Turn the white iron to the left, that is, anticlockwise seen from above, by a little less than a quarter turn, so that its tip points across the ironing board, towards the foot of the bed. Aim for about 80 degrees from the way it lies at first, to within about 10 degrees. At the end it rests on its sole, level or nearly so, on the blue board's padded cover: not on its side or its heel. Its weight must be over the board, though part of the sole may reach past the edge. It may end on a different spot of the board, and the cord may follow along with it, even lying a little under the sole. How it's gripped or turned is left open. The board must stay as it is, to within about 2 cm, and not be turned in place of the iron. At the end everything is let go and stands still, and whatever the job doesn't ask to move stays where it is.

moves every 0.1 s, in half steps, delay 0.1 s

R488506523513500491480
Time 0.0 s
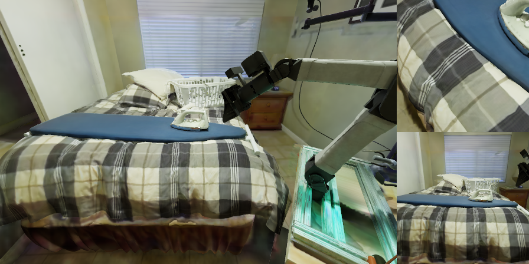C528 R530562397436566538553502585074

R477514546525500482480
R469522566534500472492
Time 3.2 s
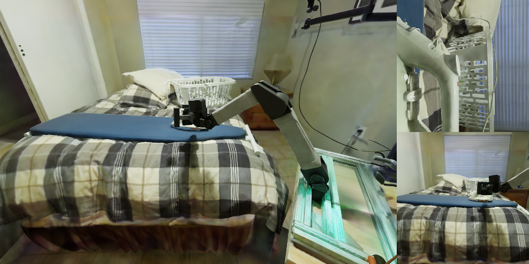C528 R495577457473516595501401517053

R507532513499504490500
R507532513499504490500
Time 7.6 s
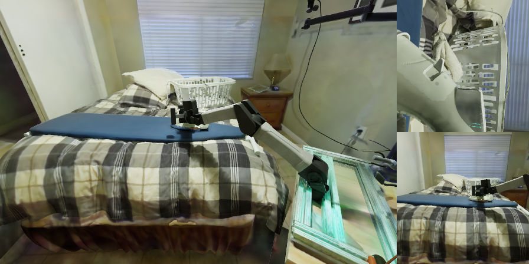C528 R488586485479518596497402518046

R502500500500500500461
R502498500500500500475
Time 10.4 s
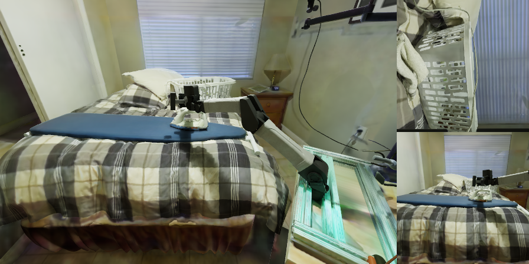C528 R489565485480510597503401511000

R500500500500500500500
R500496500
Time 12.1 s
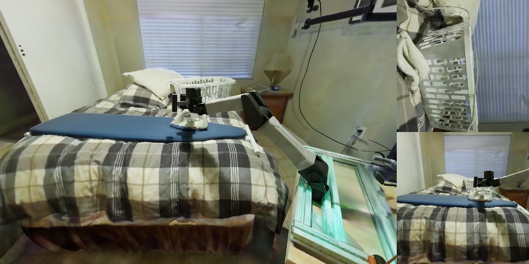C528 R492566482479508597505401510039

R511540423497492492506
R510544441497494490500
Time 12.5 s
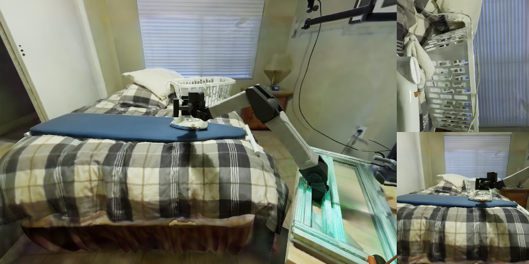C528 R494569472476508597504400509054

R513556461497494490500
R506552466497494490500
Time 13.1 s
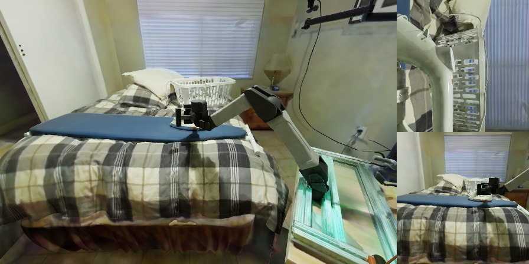C528 R496578467474509596500400509054

R497530482496494494500
R497530480496494494500
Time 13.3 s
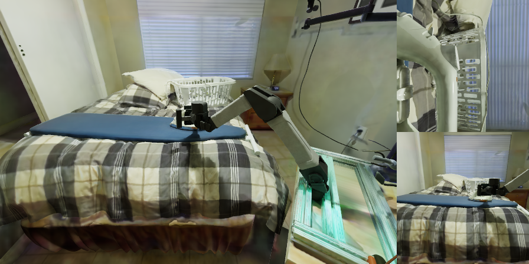C528 R497580466474509596500400510054

R497532480496494494500
R497532482496494494500
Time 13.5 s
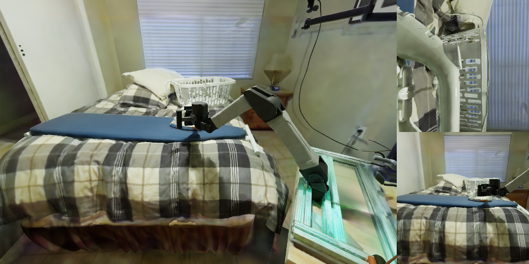C528 R497580466474509596500400509054

R495526486496494494500
R495522488496496494500
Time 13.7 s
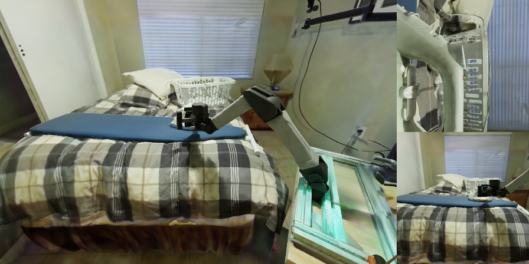C528 R497581465474509596500400509054

R495522488496496494500
R495520488496496494500
R495522488496496494500
R497518488496496494500
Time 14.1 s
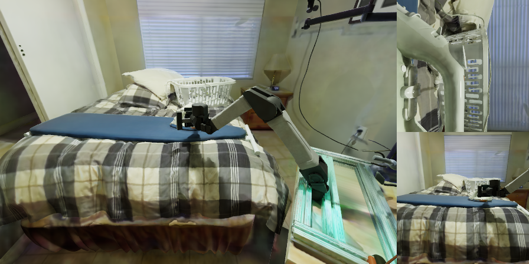C528 R497582465473510596499400510054

R499512492
R500506498
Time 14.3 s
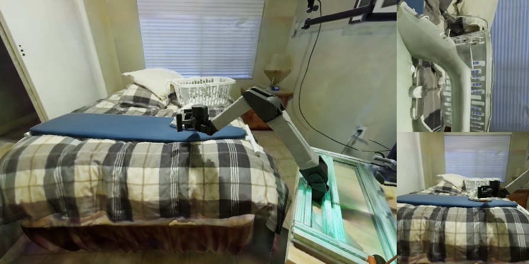C528 R496584464473511596497401511054

R500498500
hold
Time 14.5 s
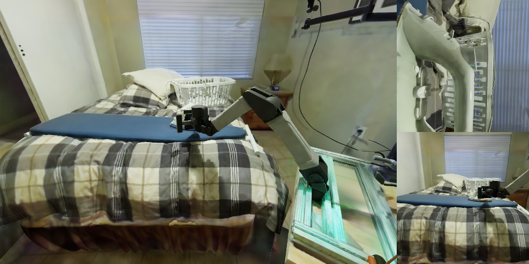C528 R496584463472511595497401511054

hold
R486498527
R472500552
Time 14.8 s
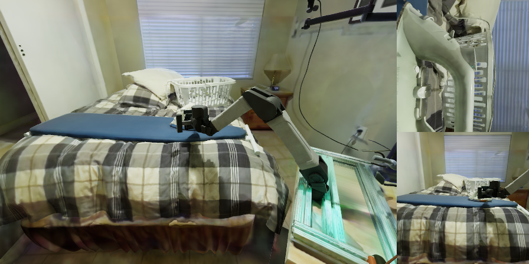C528 R496585463472512595496401512054

R466494558
R467512572504502502500
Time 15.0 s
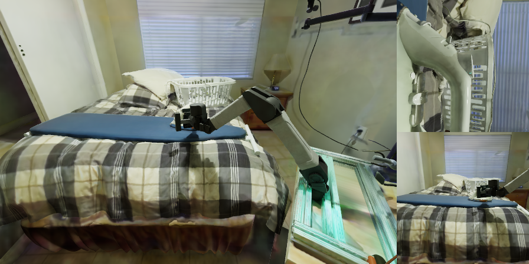C528 R493581465471511595497401511054

R476542579498504496500
R482558579496506494500
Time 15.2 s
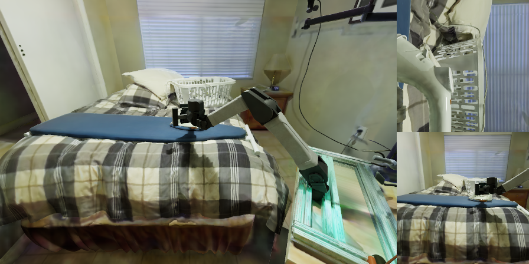C528 R490578470470509595499400509054

R487554571496504496500
R488542561
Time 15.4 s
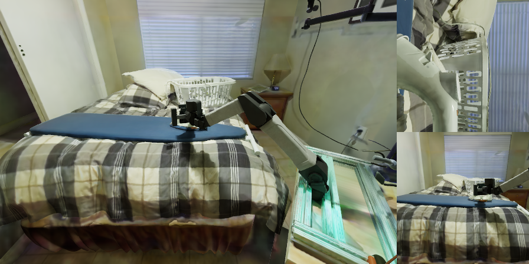C528 R488581475471510595497401510054

R490532551
R493532546
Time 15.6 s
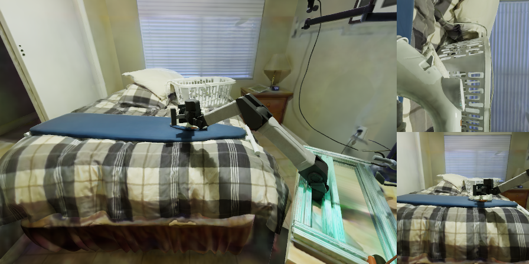C528 R487581479472511595497401510054

R495536542
R501534538
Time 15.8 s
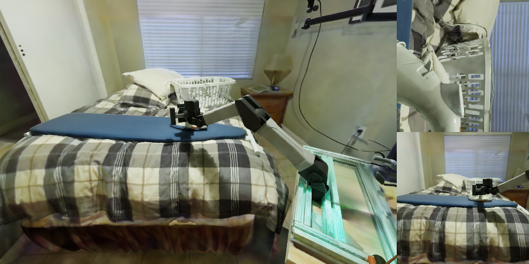C528 R485581480471511595497401511054

R505530538
R507528541
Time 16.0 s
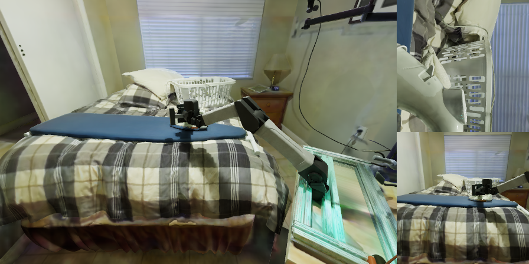C528 R485582481471511595497401511054

R505528542
R505528542
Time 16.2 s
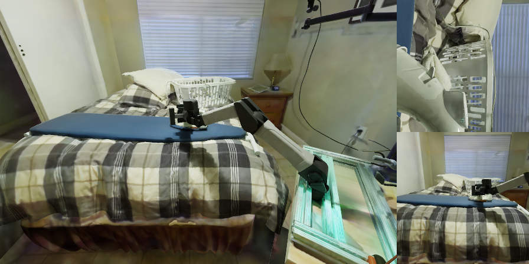C528 R484582482471512595496401511054

R507526537
R510526531
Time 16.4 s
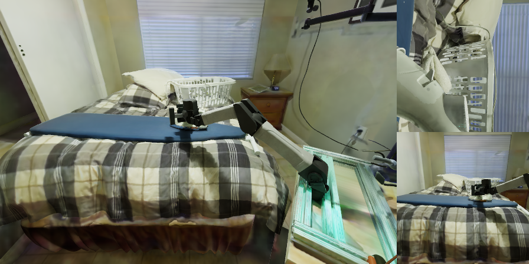C528 R484583484471512595497401511054

R510524525
R510524525
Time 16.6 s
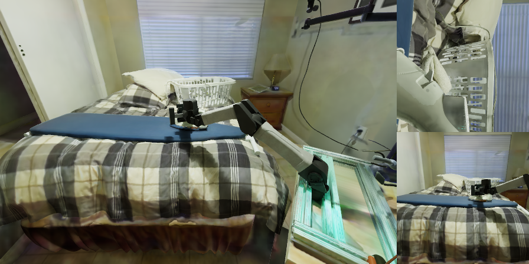C528 R484583484471512595497401511054

R510524525
R510524525
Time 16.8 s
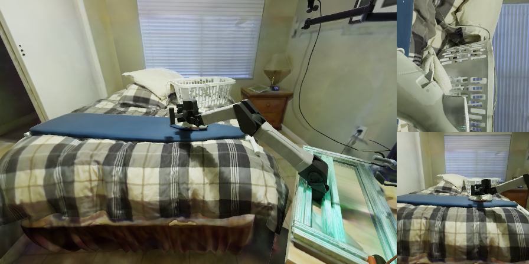C528 R484583484471512595497401511054

R511524519
R507522511
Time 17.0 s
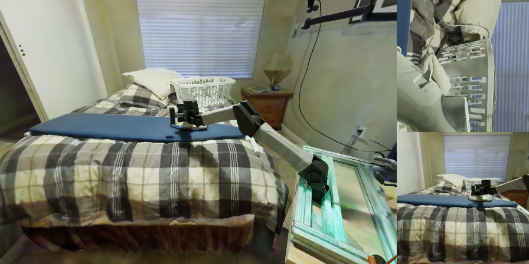C528 R484583486472511595497401511054

R500518502
R494512496
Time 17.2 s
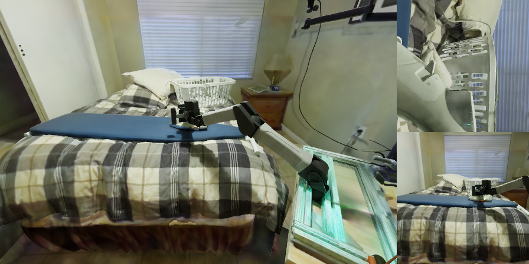C528 R486585488473511596497401511054

R494502496
R494498496
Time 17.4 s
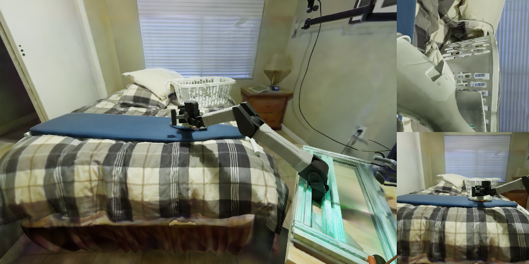C528 R486586488473512595497401511054

R494498496
R496498496
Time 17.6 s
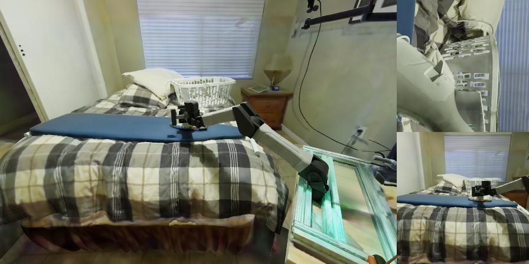C528 R486586488473512596497401511054

R496500496
hold
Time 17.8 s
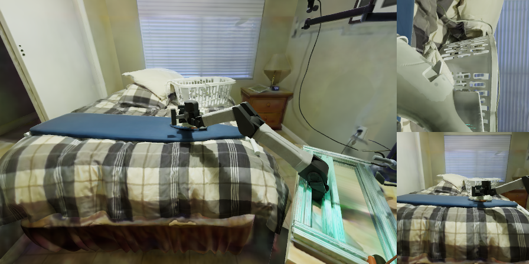C528 R486586488473511596497401511054

hold
R500500500500500500460
R500500500500500500460
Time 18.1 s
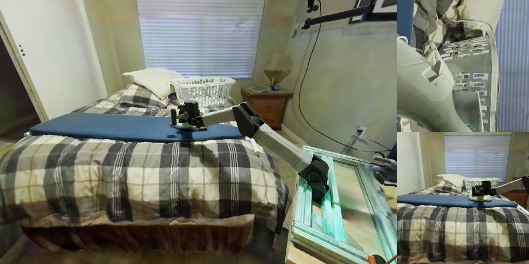C528 R486586488473511596497401511046

R500500500500500500461
R500494500500500500474
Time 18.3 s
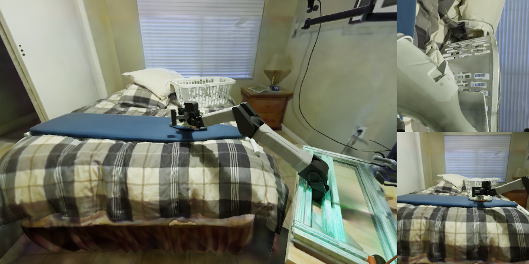C528 R486587488473512595497401511026

R500496500500500500474
R500494500500500500474
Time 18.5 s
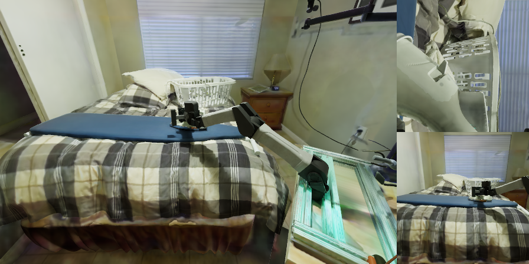C528 R486587488473512595497401511026

R500478500
R502464500
R500448500
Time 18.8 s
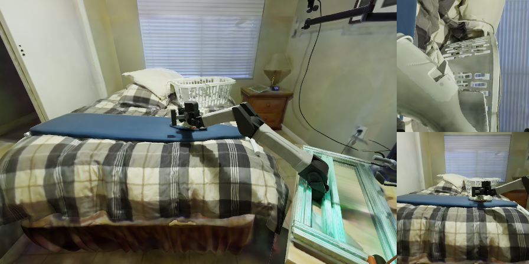C528 R486587488473512595496401512026

R500436500
R500436500
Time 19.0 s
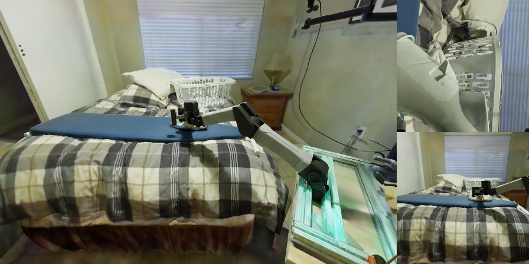C528 R486587488473514595495401513026

R500438500506500506490
R500438498508500507490
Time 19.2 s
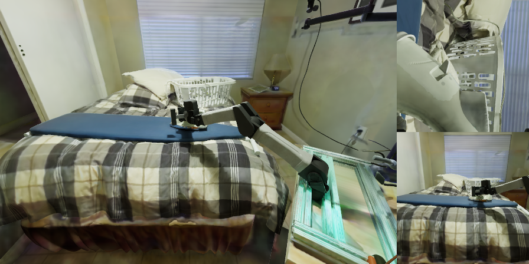C528 R486586488473516595494401515026

R502438500508500507490
R500438500508500507490
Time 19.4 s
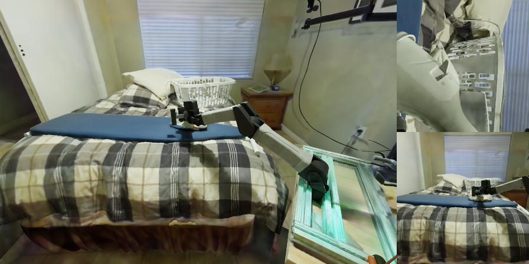C528 R486586488473516595494401515026

R500438500508500507490
R500440498508500507490
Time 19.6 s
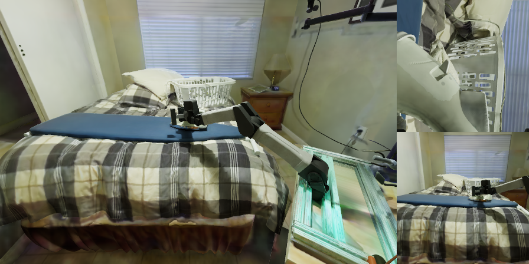C528 R486586488473516595494401515026

R502442500510500507490
R502442500510500507490
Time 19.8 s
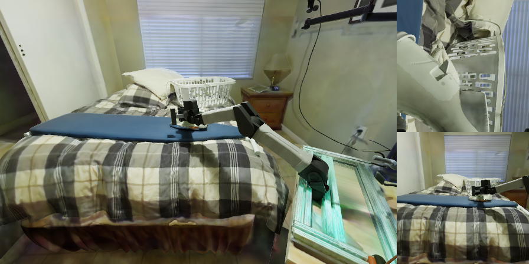C528 R485586488473516595493401515026

R502444500508500507490
R500446498508500507490
R500446498508500507490
R502448500508500507490
R502450498508500507490
R504452500508502507490
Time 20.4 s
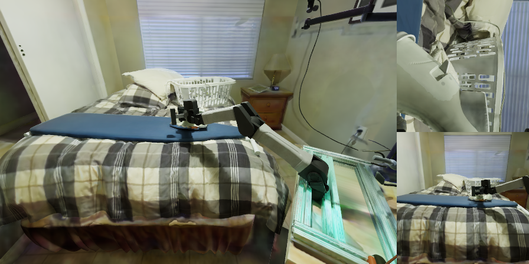C528 R485586488473516595493401515026

R504454498506502506490
R504456498506502506490
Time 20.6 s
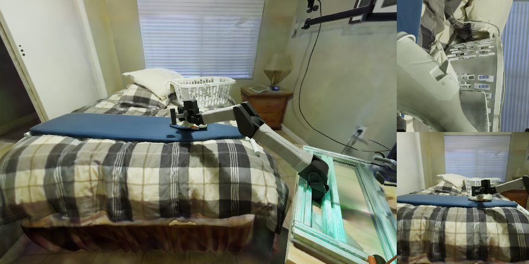C528 R485585488472516595493401515026

R504462498506502506490
R504472498504502504490
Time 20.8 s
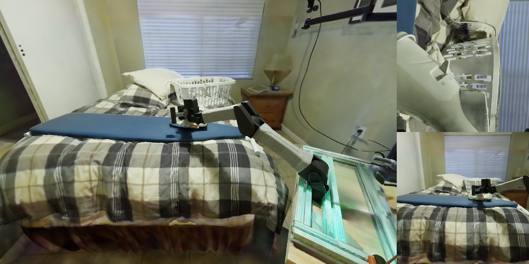C528 R485583488472514595494401513026

R504488500
R502506500
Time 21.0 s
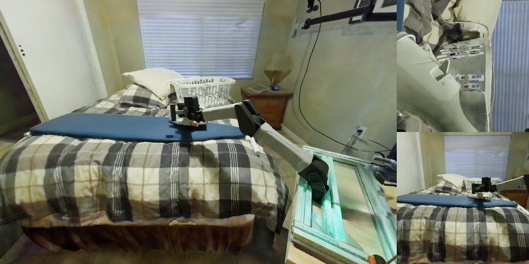C528 R485579488472512595496401512026

R502516500
R500520500
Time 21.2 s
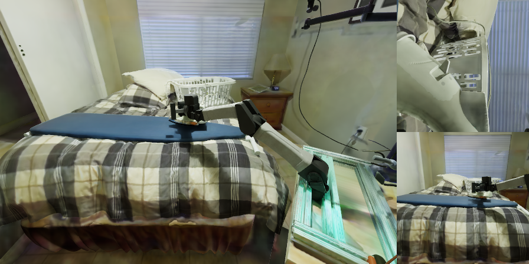C528 R486577488473511595497401511026

R500520500
R498520500
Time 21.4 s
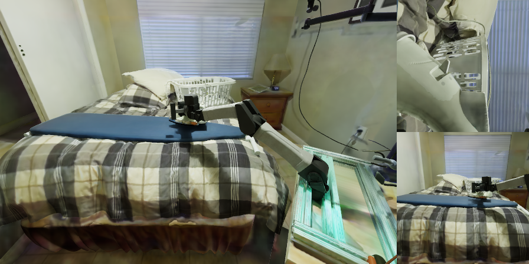C528 R486577488473511596497401511026

R498520500
R498520500
R498518500
R498518500
R500518500498490498490
R500518498498482498490
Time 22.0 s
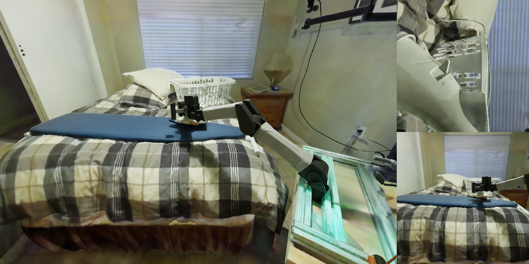C528 R486577488473510596498401510026

R501520492496466496490
R501510490496452496490
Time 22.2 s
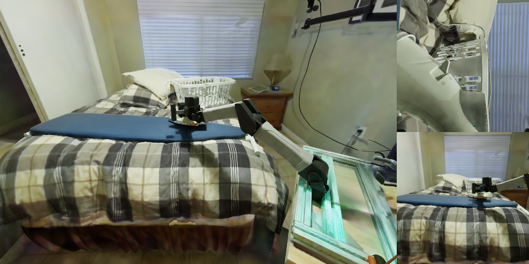C528 R485581486467512594496401511026

R506494494498446498490
R510478499502444500490
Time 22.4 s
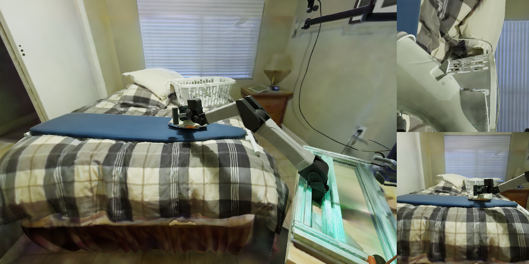C528 R485584485458514590494401513026

R510470497504442500490
R507472490504440500490
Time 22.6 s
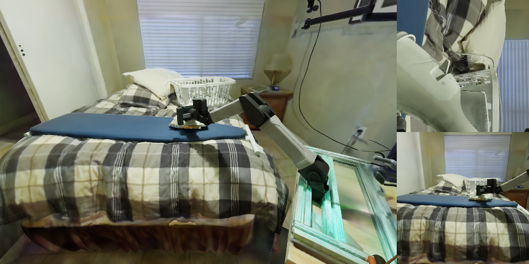C528 R487583486445514582493401513026

R499480482502436500490
R496488478500434500490
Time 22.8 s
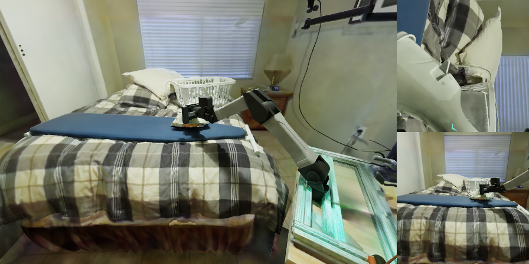C528 R489581486436514575493401511026

R492496471500432500490
R492496467500432500490
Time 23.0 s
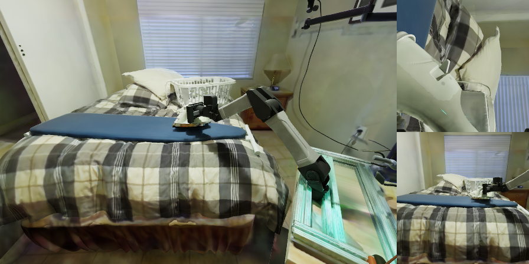C528 R489581486428514568492401511026

R497494464502432502490
R499490464502432502490
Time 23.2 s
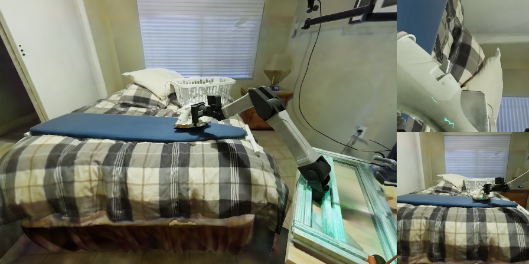C528 R489581486419514557490401511026

R501490462502434502490
R503490462502434502490
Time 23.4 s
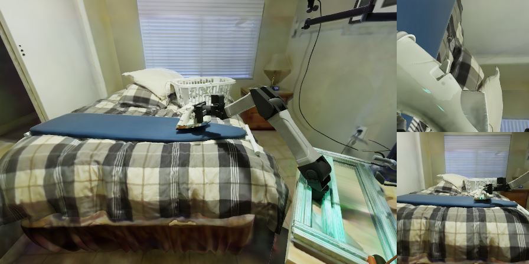C528 R490581485412514545490401510026

R501488464502432502490
R498482468504430504490
